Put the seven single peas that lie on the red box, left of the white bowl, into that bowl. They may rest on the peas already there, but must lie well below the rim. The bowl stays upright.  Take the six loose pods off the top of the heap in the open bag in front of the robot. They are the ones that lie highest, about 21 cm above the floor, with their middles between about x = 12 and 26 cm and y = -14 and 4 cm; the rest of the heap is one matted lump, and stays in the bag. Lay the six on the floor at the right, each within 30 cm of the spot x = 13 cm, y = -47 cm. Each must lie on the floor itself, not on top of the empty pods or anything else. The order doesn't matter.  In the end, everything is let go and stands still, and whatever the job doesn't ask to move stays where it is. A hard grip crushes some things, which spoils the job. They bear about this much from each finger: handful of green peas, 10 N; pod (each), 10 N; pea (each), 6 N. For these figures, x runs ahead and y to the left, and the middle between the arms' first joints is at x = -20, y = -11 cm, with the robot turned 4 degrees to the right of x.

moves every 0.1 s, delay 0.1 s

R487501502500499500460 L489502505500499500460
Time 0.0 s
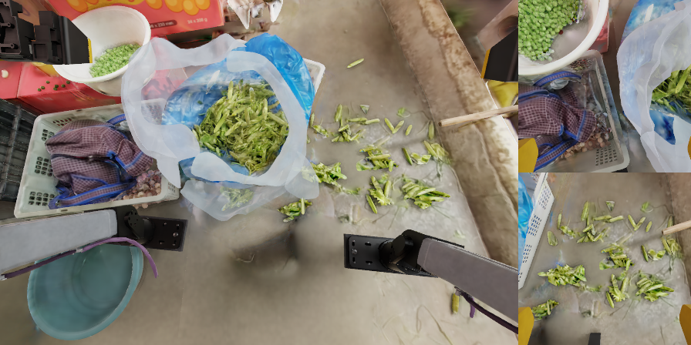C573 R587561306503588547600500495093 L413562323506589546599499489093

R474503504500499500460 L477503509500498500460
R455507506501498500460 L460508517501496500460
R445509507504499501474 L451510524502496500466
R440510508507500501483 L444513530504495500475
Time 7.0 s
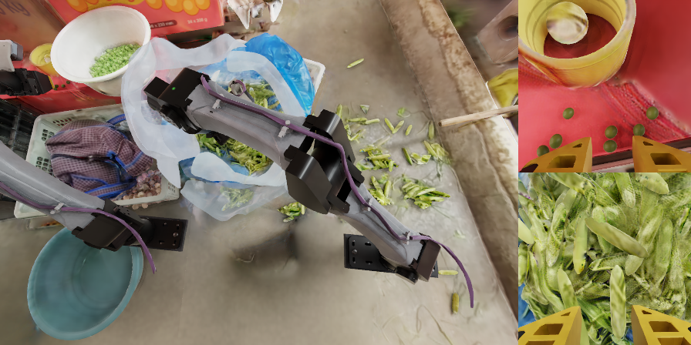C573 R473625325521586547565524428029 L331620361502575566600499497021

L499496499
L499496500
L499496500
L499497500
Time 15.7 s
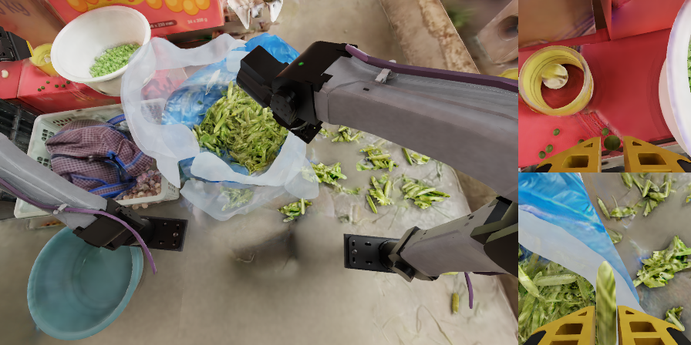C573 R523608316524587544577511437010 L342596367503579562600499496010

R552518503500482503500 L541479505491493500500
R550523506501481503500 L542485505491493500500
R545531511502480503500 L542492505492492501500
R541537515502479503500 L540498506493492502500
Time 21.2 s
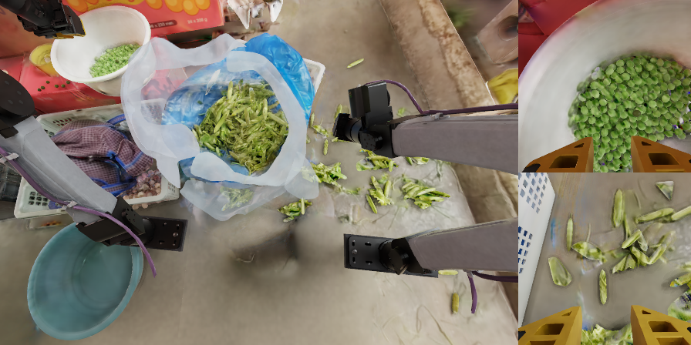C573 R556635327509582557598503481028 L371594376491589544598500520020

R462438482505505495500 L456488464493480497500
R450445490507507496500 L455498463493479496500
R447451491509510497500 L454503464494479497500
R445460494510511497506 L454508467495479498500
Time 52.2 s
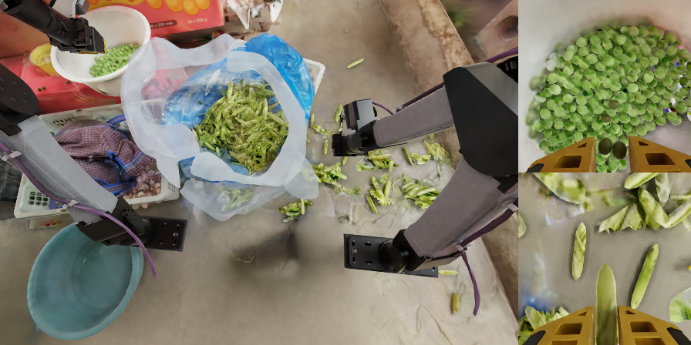C573 R561667322504595532600497498010 L380608375503592538600496500017

R503534511505499503500 L499516517505493504500
R501525513505499503500 L499513517506495503500
R500514514505499503500 L499505517507496503500
R499507515505499503500 L499500516508497503500
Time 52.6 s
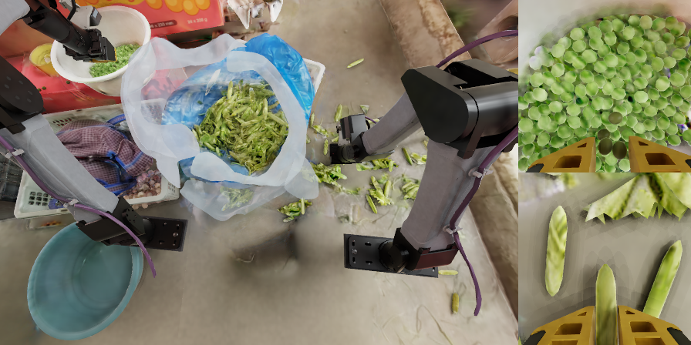C573 R563680321503595532600497497010 L381617376501593536600497504017

R499502514504499503500 L499495515507497503500
R500500511503499502500 L500493514507498503500
R500500508 L500490514507498503500
R500501506 L500490514506498503500
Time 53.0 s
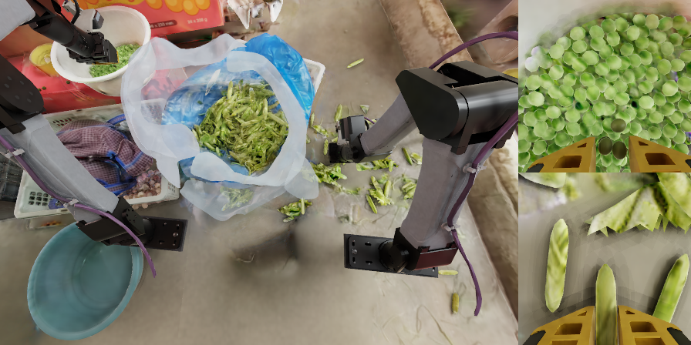C573 R562681323503594535600498497010 L380618376501593537600497505017

R501501505 L500490513506498503500
R501501505 L500490513506498503500
R501501504 L500491512506498502500
R500501502 L500492508504499502500
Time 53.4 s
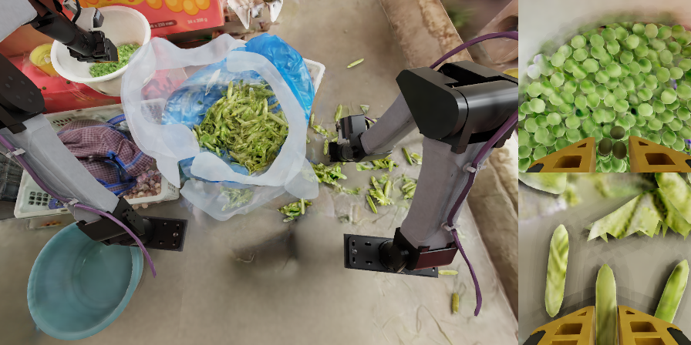C573 R563681325502593536600499498010 L381617379499592540600499505017

L499493505503499501500
L498494502
L499495501
L499495500
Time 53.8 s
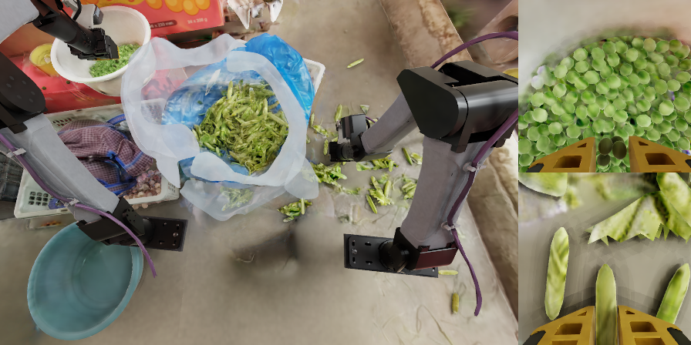C573 R562681325501593536600499498010 L380617380498591541600499506017

L500495500
L500496500
L500496500
L500496500
L500496500
L500496500
L500496500
L500496500
L500496500
R500500500500500500518 L500496500501500500510
R500500500500500500518 L500496500501500500510
R500500500500500500511 L500496500501500500507
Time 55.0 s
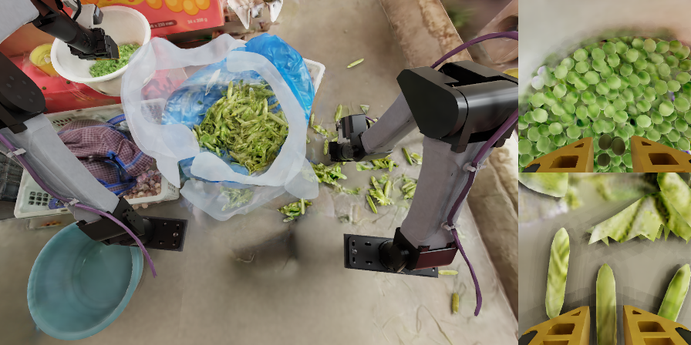C573 R562681325501593536600499498022 L380617380498591541600499506022

L500496500
L500497500
L500498500
R499487500 L497491499
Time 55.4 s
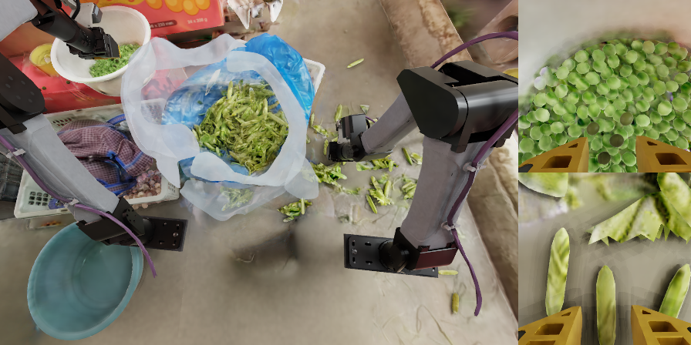C573 R562681325501593536600499498028 L380616380498591542600500506026

R497474500 L495485498
R495453501500499500500 L492472497501501500500
R493434502 L490461494
R488422501501499500500 L482453489502503500500
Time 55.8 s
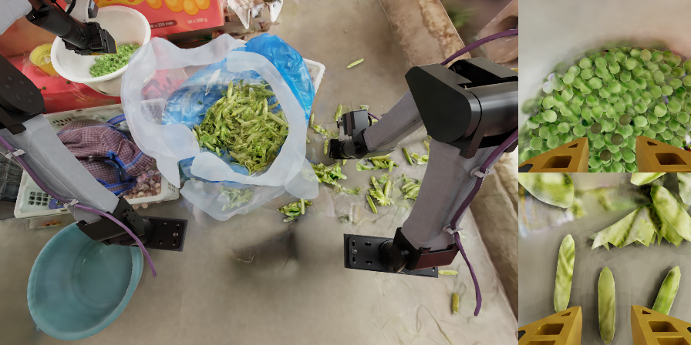C573 R562674327501593537600500498028 L380611381497590544600500507026

R486423494 L477450483502505499500
R480428488495500499500 L470455478502508498500
R476429491495501499500 L467461476502510497500
R473428495496502499500 L463475474502512496500
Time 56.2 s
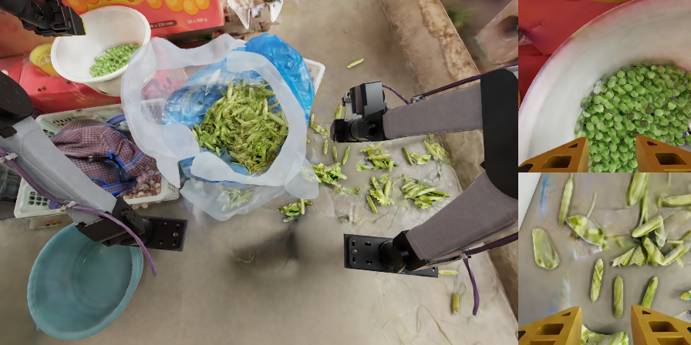C573 R557650331498591542600502501028 L369595379494586550600503507026

R472427497497503498500 L461486474503513496500
R468431498497504497500 L459504475502515495494
R465433498497504497500 L458517478502515495494
R457443498497505497500 L460532483503516494500
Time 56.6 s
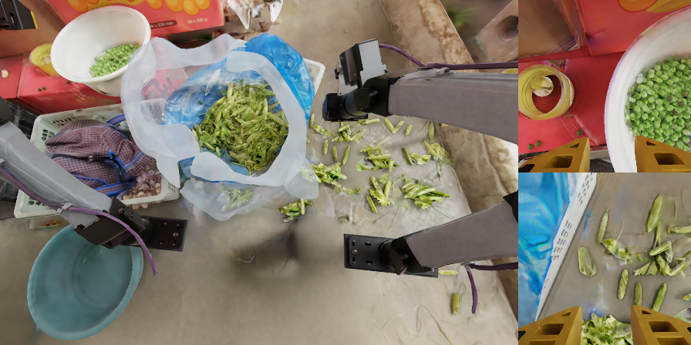C573 R544628337496590544600503504028 L352583370495582557600505502023

R452450498498505497500 L463549487502516493500
R444471497497506496500 L474564494502516493500
R440492495495506495500 L483571501504516493500
R443513492494507494500 L497572508505515494500
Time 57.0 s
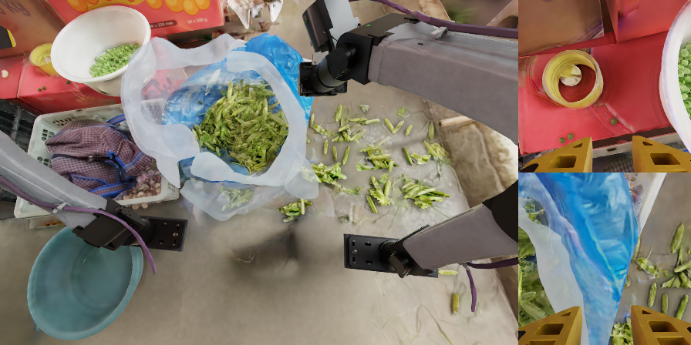C573 R524611342493587548600505505028 L338590364501580560600503495021

R446519492496507494500 L503569513506513495500
R455521494498508495500 L504562513506510496500
R461520496500507496500 L503554512506508497500
R474520496501507496500 L501545511506507498500
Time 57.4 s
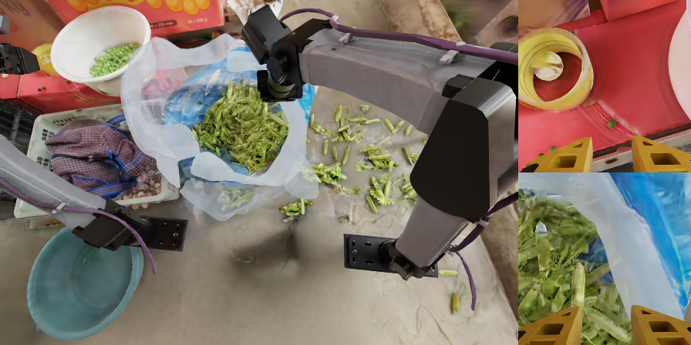C573 R503618342496589544600502505028 L339606364508578562599501487021

R483520497501506496500 L502542509504506498500
R493515497501506497500 L502537507503505497500
R497510499502505498500 L503535505502505496500
R498502500503504499500 L504532504501505495500
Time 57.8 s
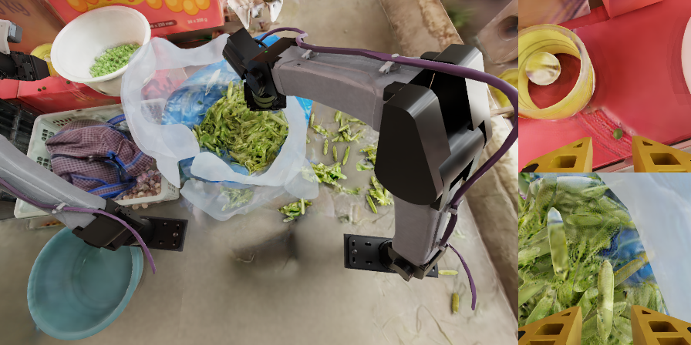C573 R497626341499590543600500502028 L338611366507576565599504485021

R498499501503503499500 L505531502500504494500
R498499500503503498500 L506531501499504494500
R499499500503503498500 L507532500498504493500
R498499500503503498500 L507532500498504493500
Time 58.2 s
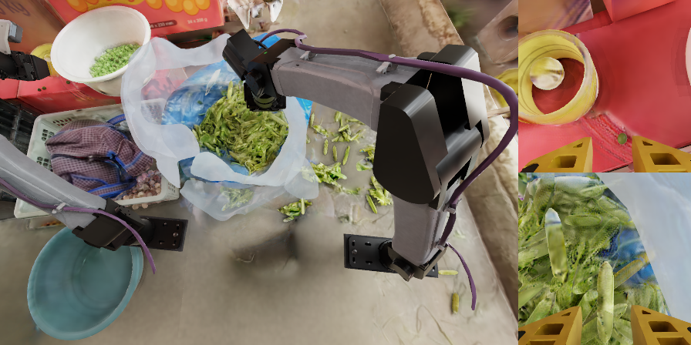C573 R497626341499590543600500501028 L337611367506575566599506485021

R498498499503502499500 L507531500498504493500
R498498499502502499500 L506529499498503494500
R499498500 L504520498498502496500
L502508499
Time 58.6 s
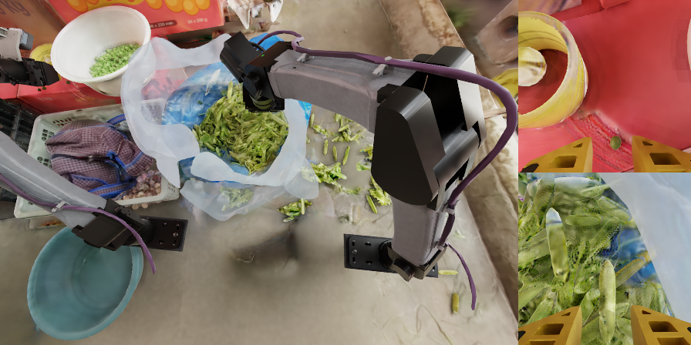C573 R496626341501590544600499500028 L339618367511576564598500482021

hold
L499497500
L498497500
L498497500
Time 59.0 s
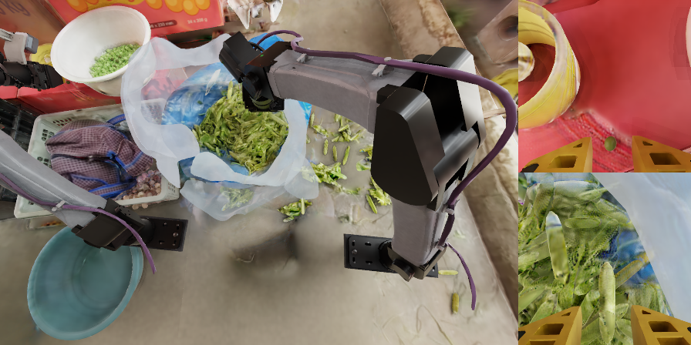C573 R496625341501589545600499499028 L339620366513576564598499481021

L498497500
L499497500
L499497501
L499497501
L499498501
L499497501
R501507499 L500505501
R501511499 L501511501
R501514499500501500500 L502515502
R501515498 L503520501500501500500
R501515498 L505523499
R502516497 L506523500
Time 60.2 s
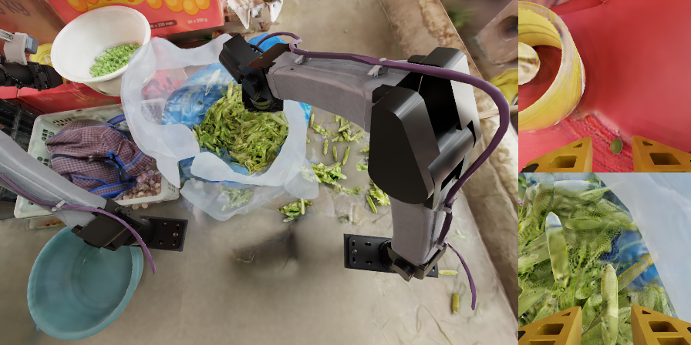C573 R496627341501589546600499498028 L339620367512575566598501481021

R503515497 L506521499
R503516496 L506517499
R503517496 L506515499
R503518496 L506514499
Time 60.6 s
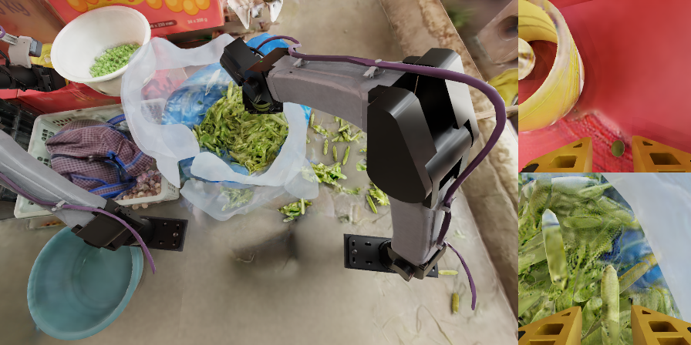C573 R496629341501589546600500498028 L339622367512575566598501481021

R503516496 L506514499
R503513496 L507514498
R503510496 L506513498
R503509496 L504509499
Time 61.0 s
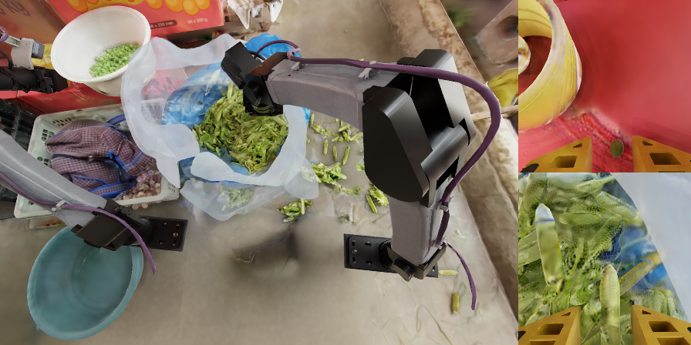C573 R496631341501589546600500498028 L339624367512575565598500481021

R503509496 L501503501
R503509496
R503507497 L501498501
R501503499 L501498501
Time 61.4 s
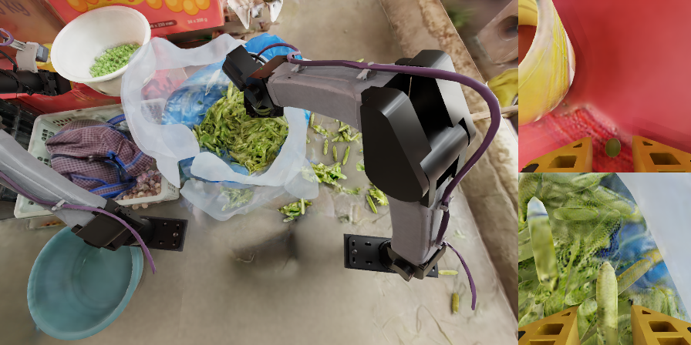C573 R497633341502589545600499498028 L339626366513575564598499481021

hold
hold
hold
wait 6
R500500500500500500481 L500499500500500500488
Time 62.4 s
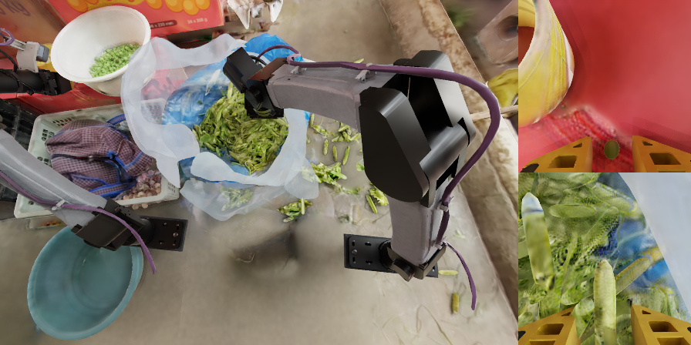C573 R497633341502589545600499498028 L340626366513575564598499481021

R500500500500500500481 L500499500500500500488
R502500499499501499490 L500499500500500500494
R502500499
R502500499
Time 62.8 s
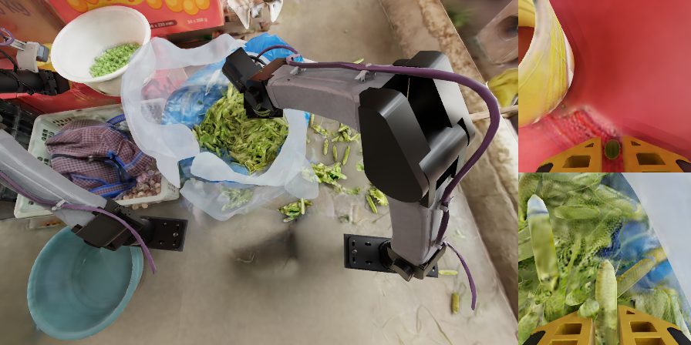C573 R496633341501589546600500498011 L340626366513575564598499481009

R502500499
R502486499 L500486500
R502472499 L500473500
R501473500 L500473500
R500476501 L499475500
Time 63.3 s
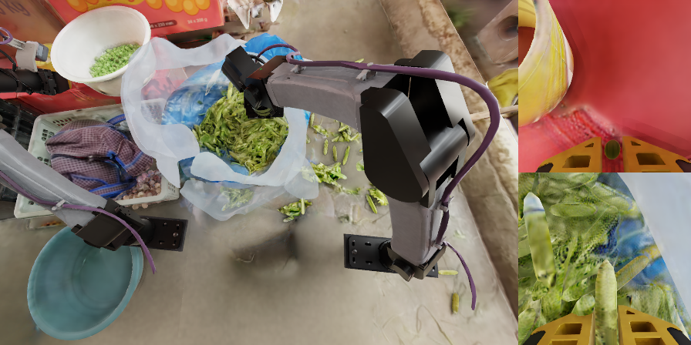C573 R497632340503589545600498497011 L340625367513576564598499481009

R500482500 L501482499
R500483500 L501484498
R499482502 L500484499
R499482502 L500483500
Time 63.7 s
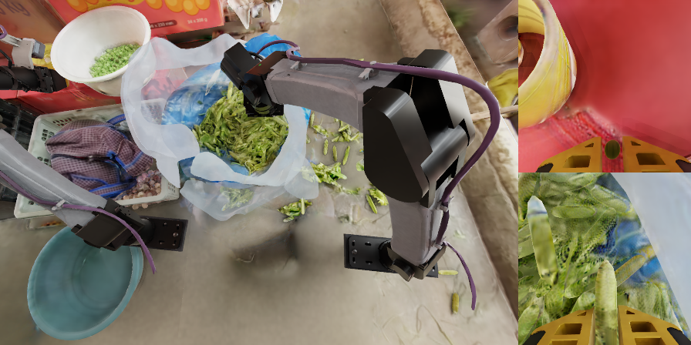C573 R497631340504590544600497497011 L340624366514576563598498481009

R498483503502500502500 L499483500
R499486502 L499484501
R499487502 L499487500
R499488501 L499490501
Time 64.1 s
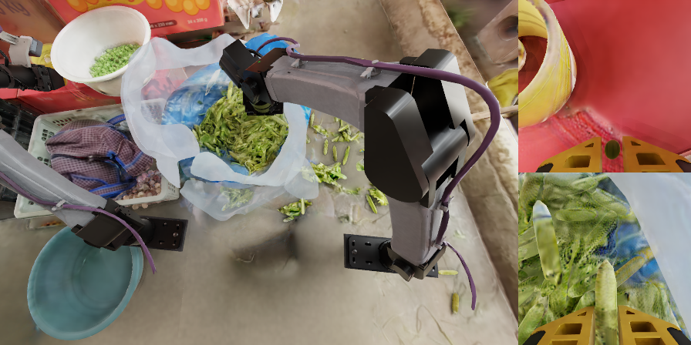C573 R497629340504590544600497497011 L340622366514576564598498481009

R498490502 L499495501
R498493502
R499498501 L500502500
L500503499
